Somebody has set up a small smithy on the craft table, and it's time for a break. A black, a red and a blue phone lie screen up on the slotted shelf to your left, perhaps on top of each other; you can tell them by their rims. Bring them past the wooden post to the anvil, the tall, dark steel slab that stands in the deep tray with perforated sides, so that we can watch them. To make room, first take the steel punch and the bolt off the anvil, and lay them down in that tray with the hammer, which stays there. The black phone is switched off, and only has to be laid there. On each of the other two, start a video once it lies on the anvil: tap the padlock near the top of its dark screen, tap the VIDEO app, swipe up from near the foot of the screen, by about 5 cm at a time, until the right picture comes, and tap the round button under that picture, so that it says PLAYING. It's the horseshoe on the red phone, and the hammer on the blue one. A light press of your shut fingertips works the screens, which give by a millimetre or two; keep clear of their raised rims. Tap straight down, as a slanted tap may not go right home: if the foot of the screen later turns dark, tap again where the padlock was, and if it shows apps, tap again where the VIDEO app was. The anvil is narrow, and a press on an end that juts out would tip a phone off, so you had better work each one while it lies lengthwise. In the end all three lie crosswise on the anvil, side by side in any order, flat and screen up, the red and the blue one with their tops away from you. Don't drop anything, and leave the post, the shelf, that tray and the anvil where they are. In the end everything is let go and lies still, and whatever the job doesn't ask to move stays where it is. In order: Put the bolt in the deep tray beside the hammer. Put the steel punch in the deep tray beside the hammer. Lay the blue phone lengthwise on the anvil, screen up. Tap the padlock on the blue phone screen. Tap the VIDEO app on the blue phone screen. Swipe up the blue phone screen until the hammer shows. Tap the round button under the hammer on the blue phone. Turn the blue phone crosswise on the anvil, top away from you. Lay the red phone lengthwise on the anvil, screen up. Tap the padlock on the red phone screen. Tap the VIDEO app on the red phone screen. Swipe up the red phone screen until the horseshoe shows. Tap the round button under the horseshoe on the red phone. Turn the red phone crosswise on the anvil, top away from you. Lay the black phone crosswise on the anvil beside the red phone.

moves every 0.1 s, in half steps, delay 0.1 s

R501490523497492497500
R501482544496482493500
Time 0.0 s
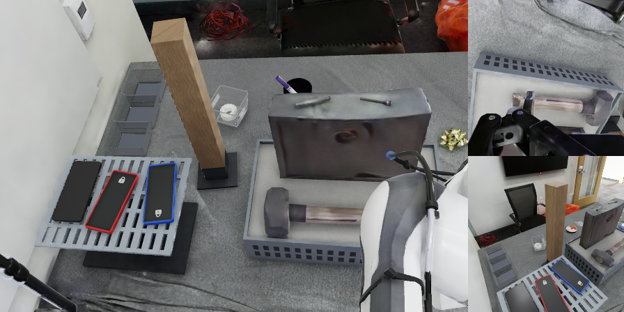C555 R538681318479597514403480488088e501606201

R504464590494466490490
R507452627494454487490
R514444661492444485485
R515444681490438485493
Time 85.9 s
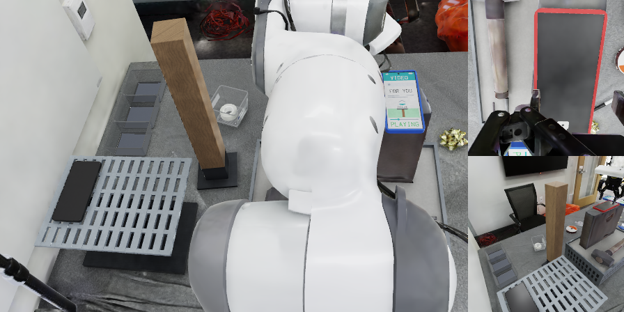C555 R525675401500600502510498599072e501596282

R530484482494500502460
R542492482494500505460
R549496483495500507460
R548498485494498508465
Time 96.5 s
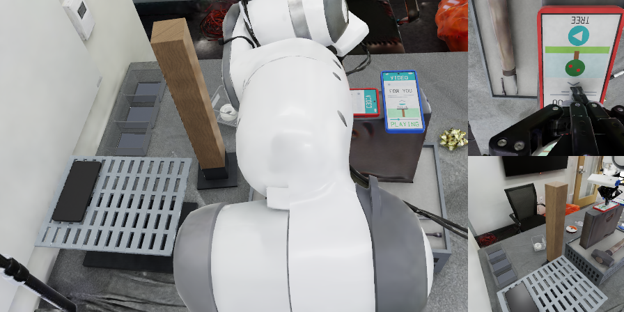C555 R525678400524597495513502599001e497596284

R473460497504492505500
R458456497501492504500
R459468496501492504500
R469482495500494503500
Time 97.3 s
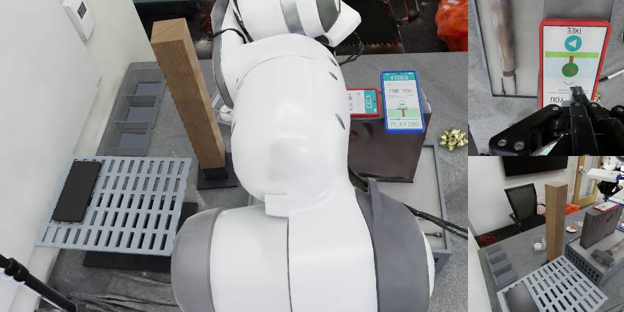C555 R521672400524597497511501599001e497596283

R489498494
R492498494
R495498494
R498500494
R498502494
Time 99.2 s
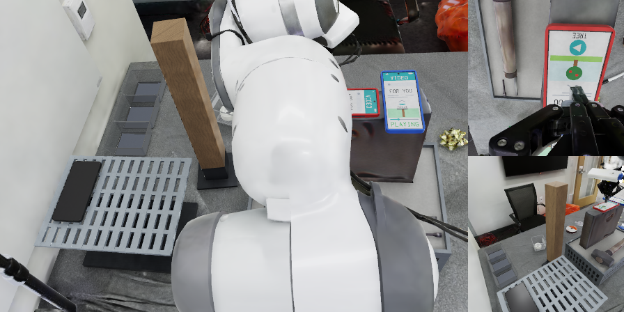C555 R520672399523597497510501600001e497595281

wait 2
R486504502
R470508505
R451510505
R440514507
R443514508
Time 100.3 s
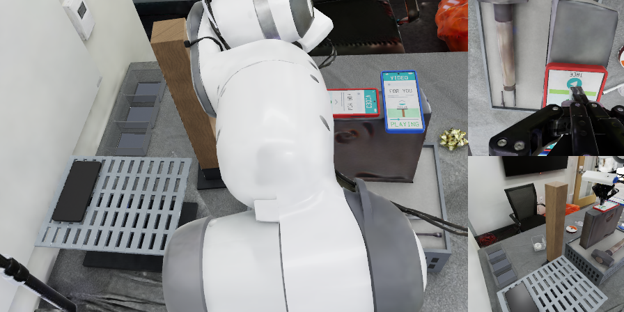C555 R509674400522598498506501600001e495596282

R498534504499508498500
R498534504499508498500
R497534505502508499500
R500526506502508499500
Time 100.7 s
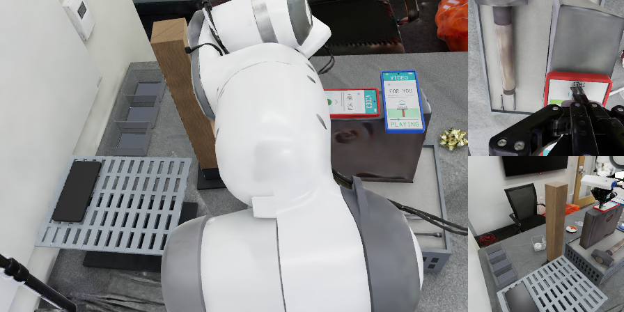C555 R508678400522598498506501600001e495596282

R500518506502508499500
R510518502500508497500
R518518500500506497500
R538518498500506497500
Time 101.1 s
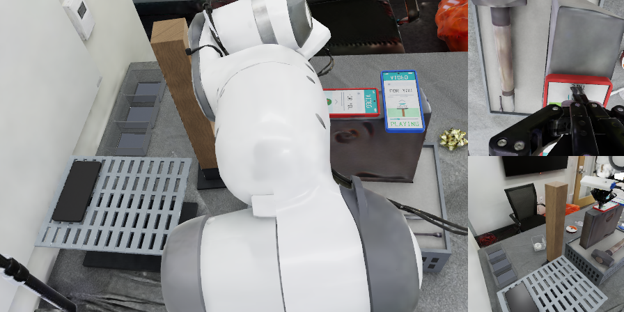C555 R508678400522598498507501600001e495596282

R555518497500506497500
R565518496
R568518493
R560518493
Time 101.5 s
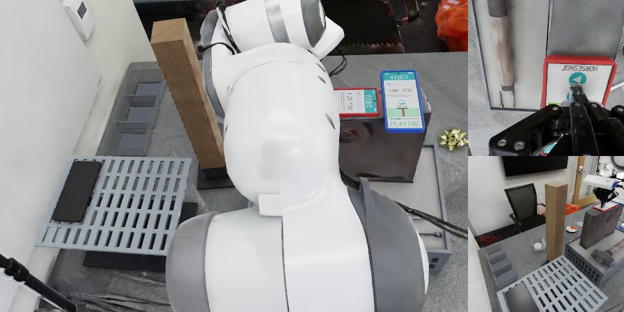C555 R515678400522598498509500600001e496596282

R550518493
R531518496
R519518497
R512494495
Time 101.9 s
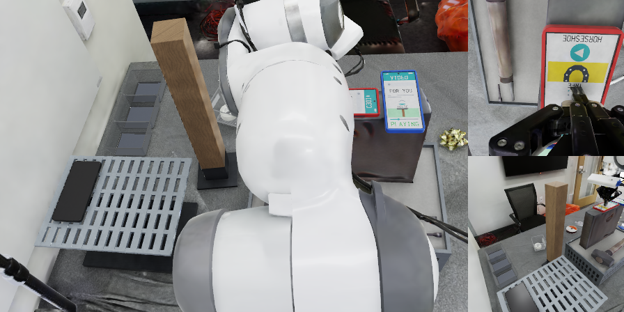C555 R521678400522598498509500600001e497596282

R510470496
R499460498500500518500
R486452499502500538500
R489462496501500534500
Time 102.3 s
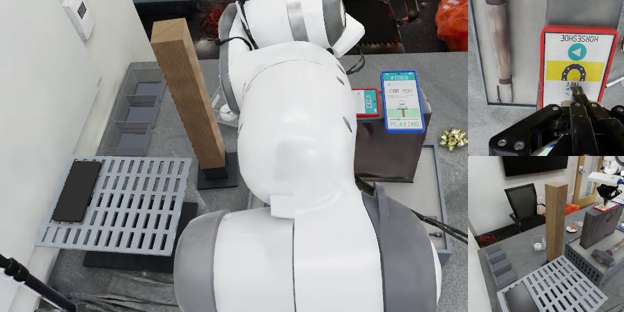C555 R520676400517599500509499600001e498595281

R500472494499500520500
R500486494495500507500
R495494494494500502500
R493498495493500501500
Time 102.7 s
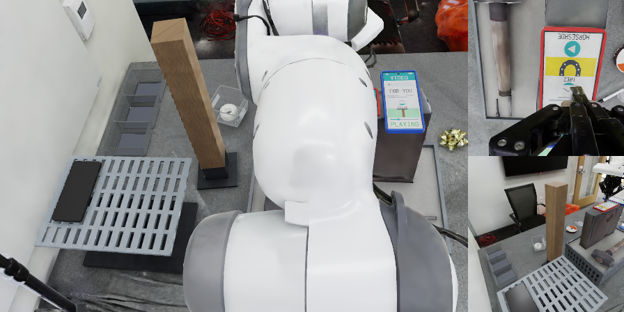C555 R520672400505600502509497600001e500595280

R496498495493502501500
R497496500
R500498503
R502500506
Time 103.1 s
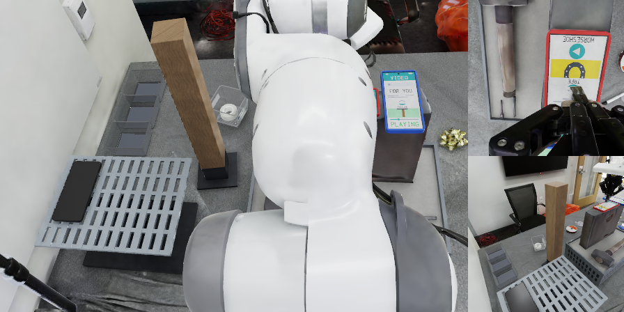C555 R519672399504600500509500600001e500595280

R502502506
R503502503
hold
hold
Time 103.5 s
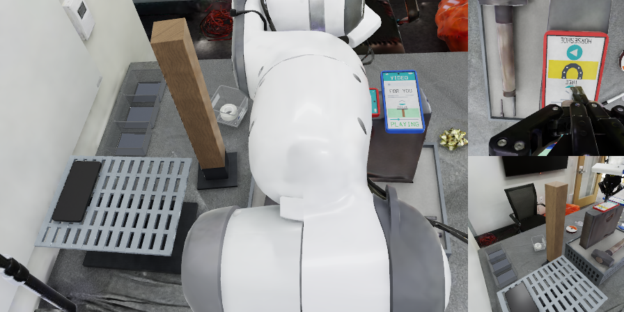C555 R519672400505600499509501600001e499595281

hold
hold
hold
hold
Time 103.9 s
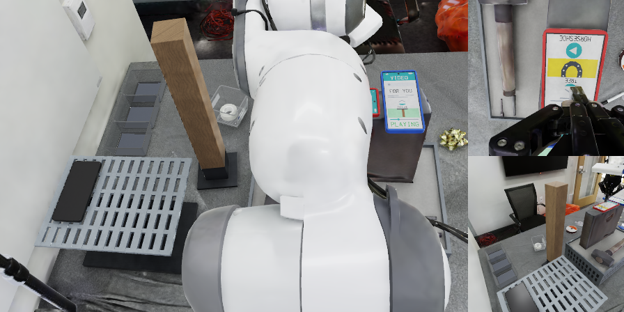C555 R519672400505600499510501600001e499595282

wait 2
R480504499
R463510500
R449514502
R442518503
R456524501
R475532498
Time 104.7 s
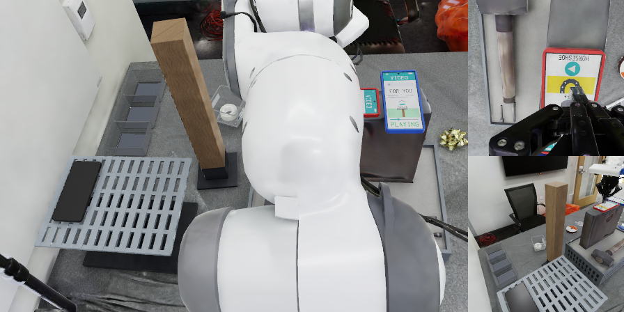C555 R513673400504600499509501600001e498596282

R490536498
R497538500
R498538504
R497538505
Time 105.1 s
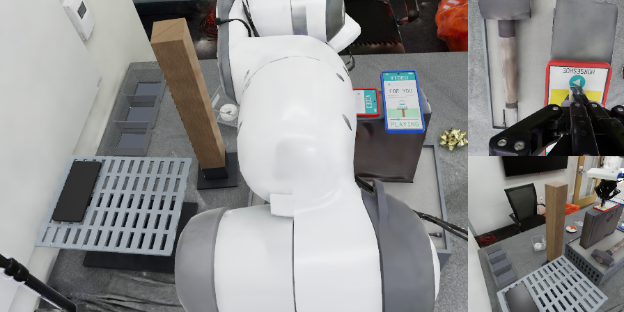C555 R511676400505600497509503600001e498596282

R497530505
R497522505
R497514505
R497512505
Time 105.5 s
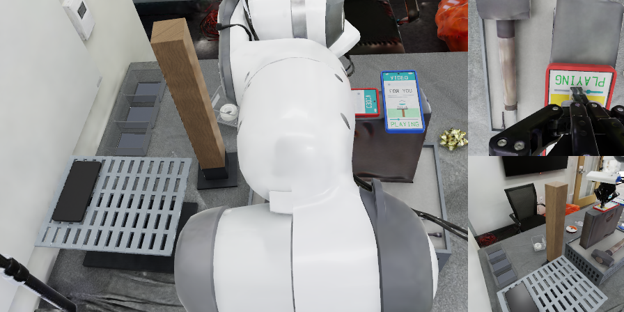C555 R511679400505600497509503600001e498596283

R497490503
R497466503
R511460501503500500540
R524458497503500503540
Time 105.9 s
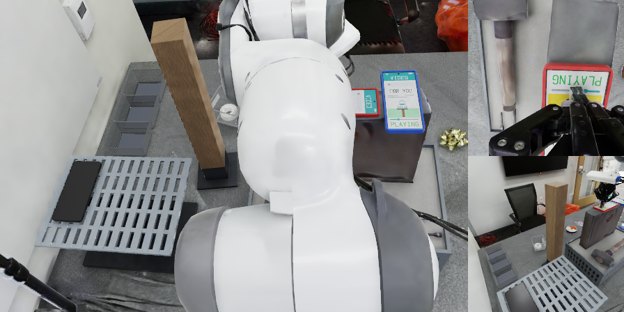C555 R511678401505600498510501600002e498596282

R536468492501500504540
R543480489500498506540
R543488486497496505540
R541494486497494505540
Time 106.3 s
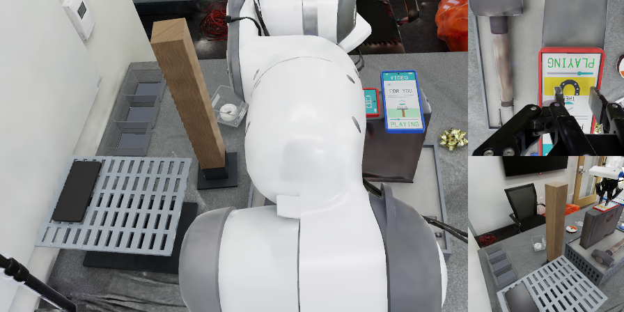C555 R516675401503600500512499599038e499595282

R535502488497494505540
R532510488497494505535
R525520489498494504526
R519528491497494503516
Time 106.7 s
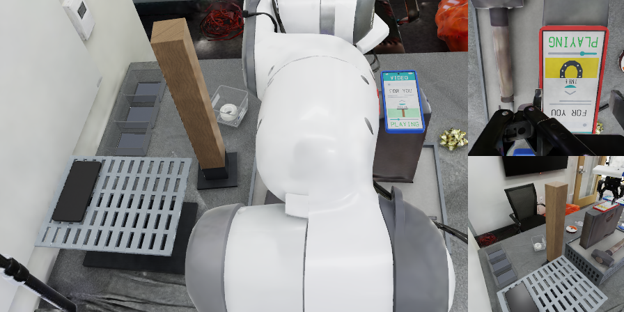C555 R521676400501600500512500599078e500595282

R510530496498494501506
R507528502501494502500
R505518503501494502500
R507510502501494502500
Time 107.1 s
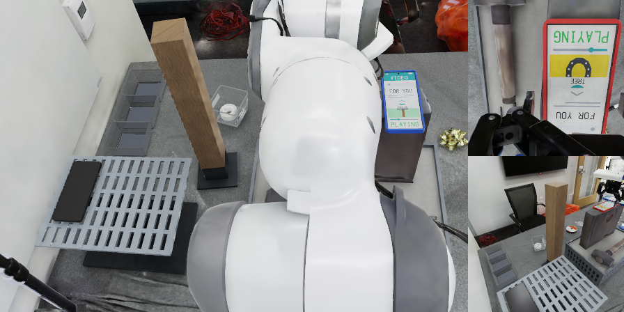C555 R522680399500600499512501599088e500596282

R507502502501494502500
R507500502503494500500
R507500502502494499500
R507500502502494499500
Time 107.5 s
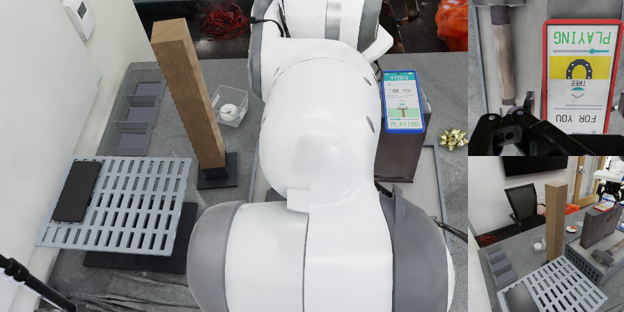C555 R522681399500600499512501599088e500596282

R506500500
R506500500
hold
hold
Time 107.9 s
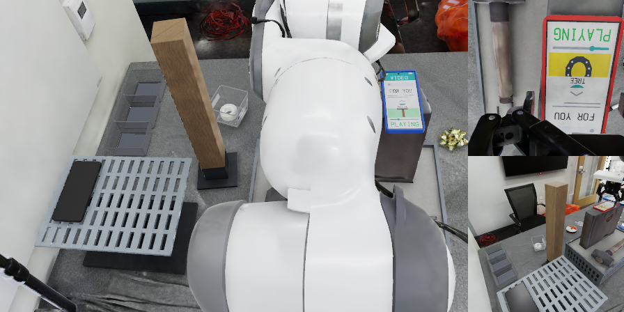C555 R523681399500600500510500599088e500596282

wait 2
R499504498
R499508498
R499512498
R499514498
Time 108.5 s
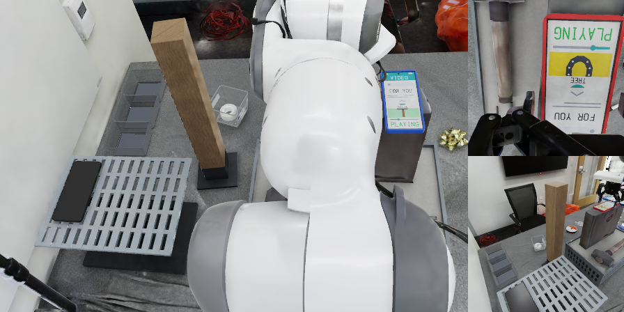C555 R523681399500600500510500600088e500596282

R497510500
R497506500
R498502501500498500468
R498500501500498500468
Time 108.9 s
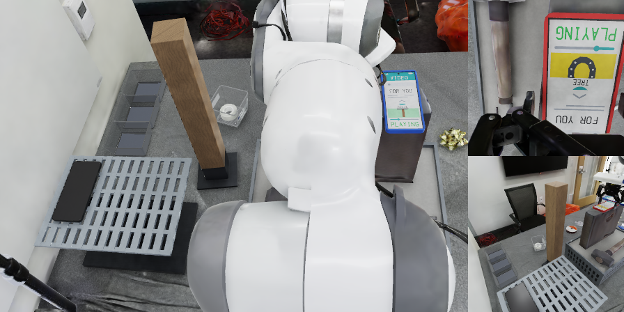C555 R523683399500600500510500600087e500596282

R498500501500500500471
R498500501500500500482
R497500500498500501485
R497500500498500501485
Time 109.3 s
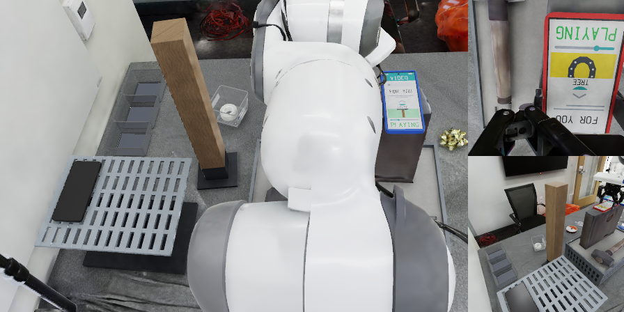C555 R523683399500600500509500600072e500596282

R497500500498500501485
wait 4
R497486500
R497472500
R497460500
R498452501
R501458502
R501468502
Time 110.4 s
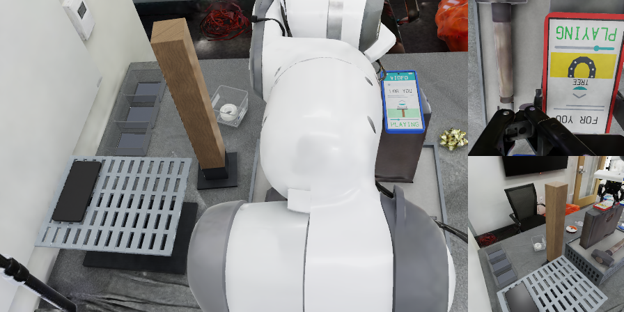C555 R523680399499600499509501600072e500596282

R503478500
R503482497
R503484497
R504484499
R504484499
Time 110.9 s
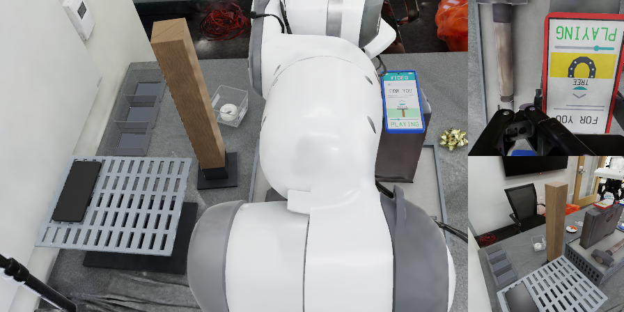C555 R522678399499600499509501600072e500596282

R503488497
R503492497
R503496497
hold
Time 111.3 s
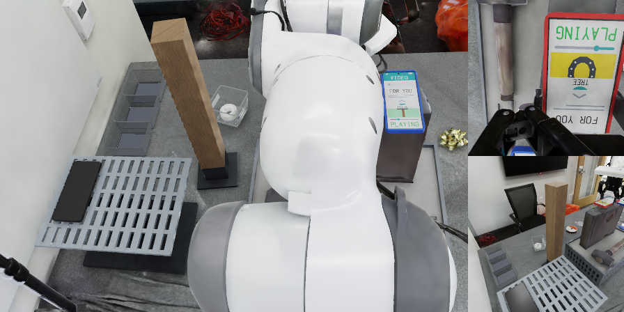C555 R523676399499600500509501600072e501596282

hold
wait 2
R502502499500490497490
R504502499500478497490
R509502498500460497490
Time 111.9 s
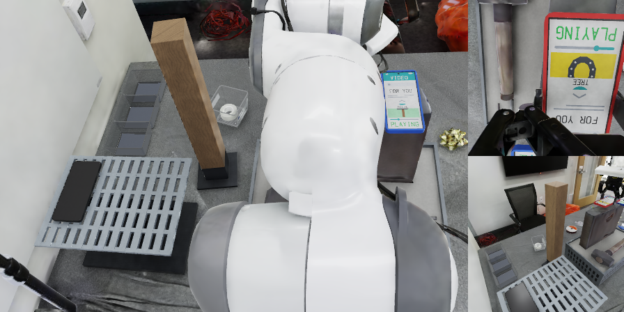C555 R523676399499600500507501600072e501596282

R513502499500444497490
R516502500500432497490
R518502500500422497490
R517502501500418497490
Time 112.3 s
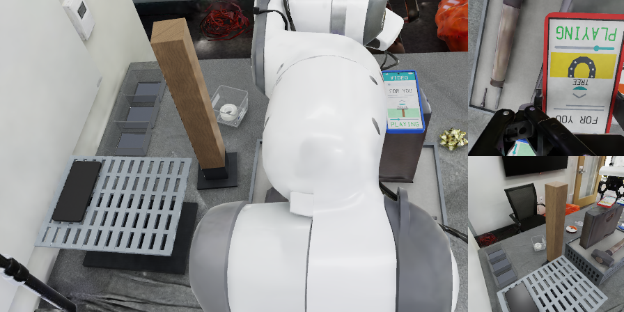C555 R524676399499600499480500598072e501596282

R515502502500414497490
R515502502502414499490
R515502505502414499490
R515500505502414499490
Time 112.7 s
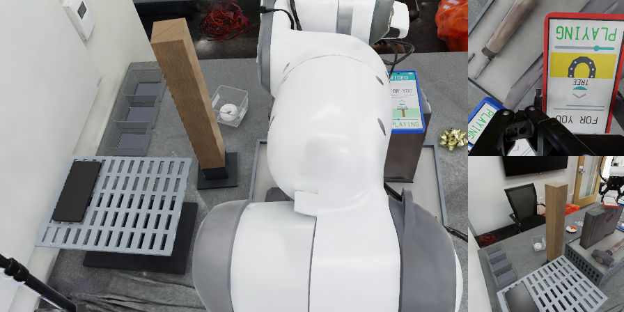C555 R526676399499600499441500581072e502596282

R514500507502414499490
R512502508502414499490
R512502508500414497490
R511504509500422497490
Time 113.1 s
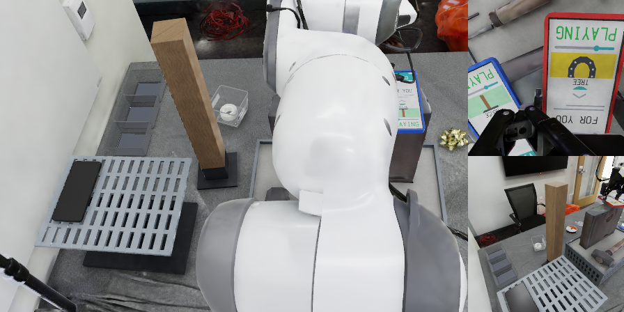C555 R528676398499600499412499548072e502596282

R509504511500430497490
R511514509500448497490
R512522511500462497490
R509532511500478497490
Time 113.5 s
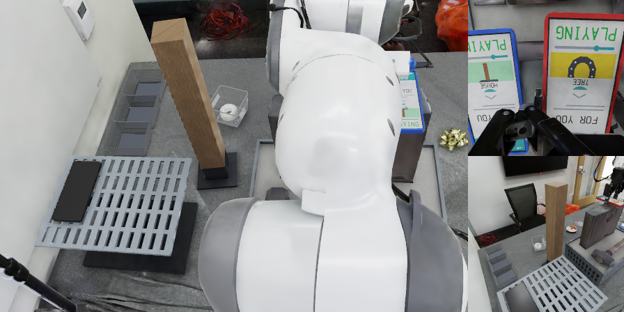C555 R529676398499600499401499517072e503596282

R506542510502488496490
R503544513503494497490
R502542514503496497490
R503532513503496497490
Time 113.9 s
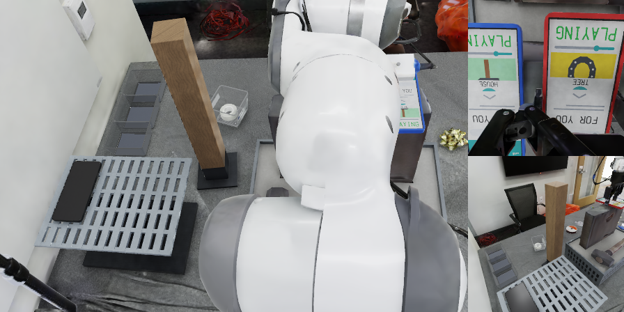C555 R530680398499600498401499511072e503596283

R503522513506496498490
R502516514506496498490
R502512514506498498490
R502512511
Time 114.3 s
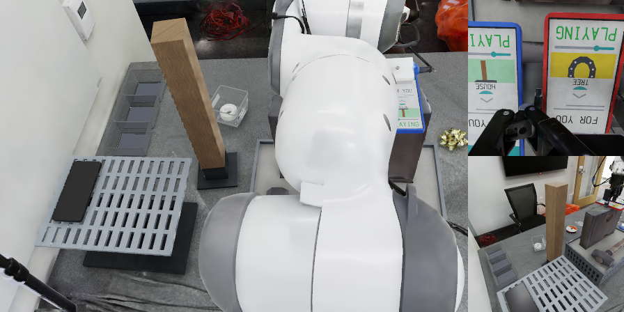C555 R530682398499600497401500510072e503596284

R502512511
R502510509
R501508504
R501508502
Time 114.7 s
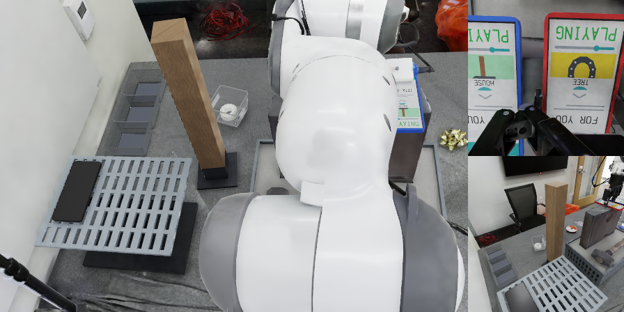C555 R530682399500600499400500510072e503596284

R500508500
R502508499
R502506499500500500514
R502502499500500500510
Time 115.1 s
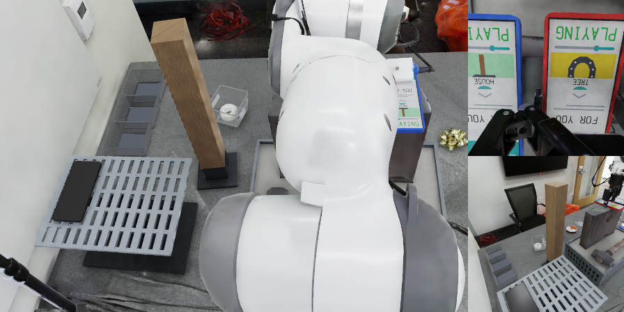C555 R530682399500600500400500509072e503596284

R500480500500500500510
R499454498
R482428492
R466408482
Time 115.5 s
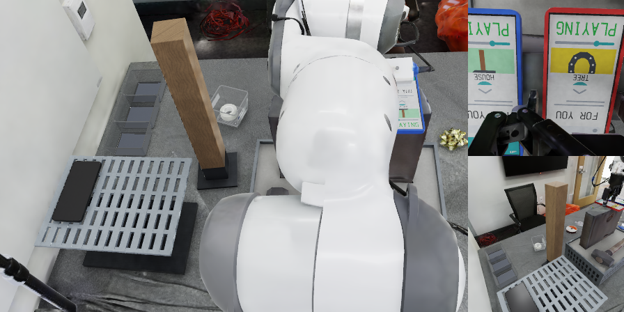C555 R530681400500600501400500509082e503596283

R425420462
R390438447494504500500
R357462431493506498500
R338478419493506498500
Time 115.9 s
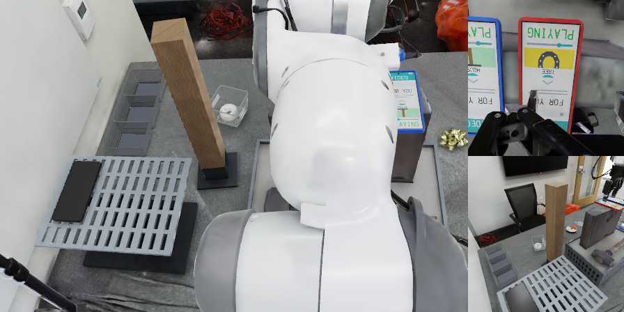C555 R520671398500600502400499507082e502594278

R333488412494506500500
R334492411494506500500
R338498419497508500500
R340502427497508500500
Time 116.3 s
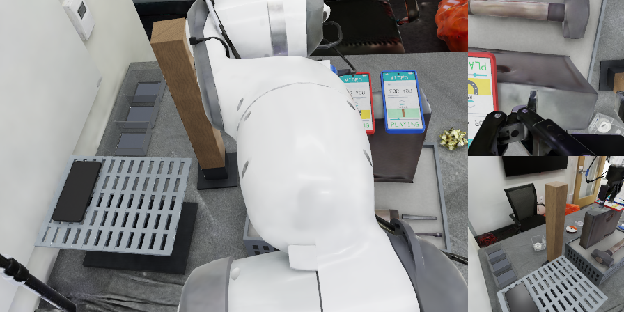C555 R493670389500600501400500506082e500591269

R341512440499508498500
R340518451499508498500
R341526464499508498500
R340530475499508498500
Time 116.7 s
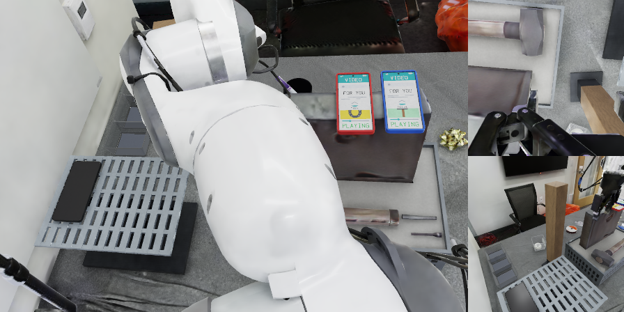C555 R466672381499600500400499506082e498591265

R339538489499510498500
R336546501499510498500
R335552512497510500505
R331552520496510498505
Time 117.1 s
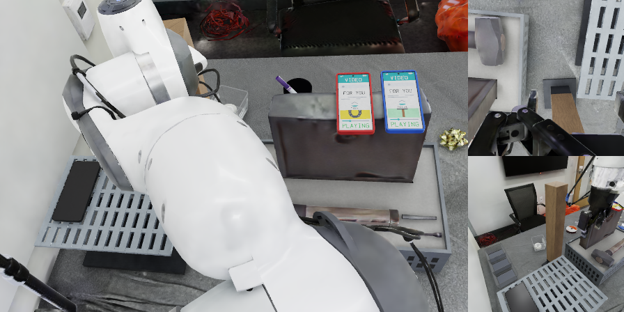C555 R441678377500600501400500507082e492592268

R330552524494510500500
R324552527494510500500
R322552528496510501500
R320552528496510501500
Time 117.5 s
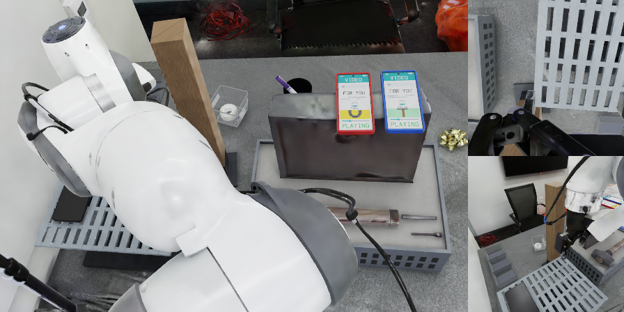C555 R416686377501600501400500507087e482596278

R318552526496508501500
R317554528494508500500
R321558527496510498500
R327564524495510497500
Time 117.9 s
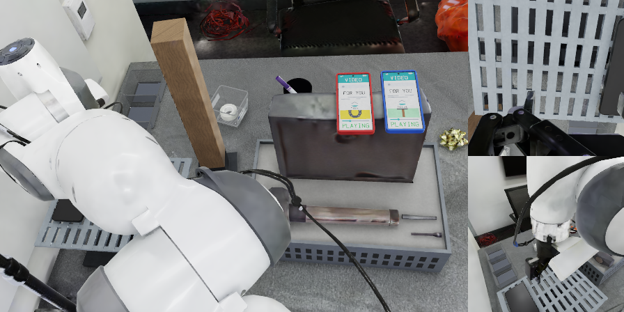C555 R390694379499600502400499507087e469606288

R360578519493510495500
R391592518495508494500
R432590517495508494500
R464582513495508494500
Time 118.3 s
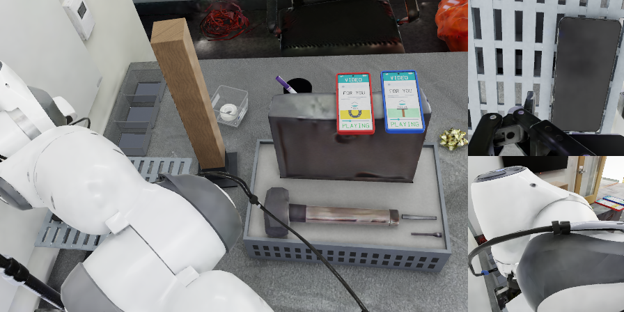C555 R370706381498600501400498508087e456620296

R481562511498508494500
R488546508499506496500
R491532505500506497500
R493526504500506497500
